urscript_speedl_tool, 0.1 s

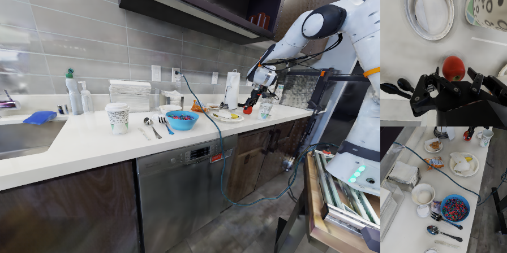R 502 220 1072, -16 97 20, -76 1 -65, 88. Camera 259, 3 36 93, 100 -8 0

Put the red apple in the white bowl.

speedl(in_tool([-0.004, 0.006, -0.017, 0.00, 0.00, 0.00]), a=5)
rq_move(110)
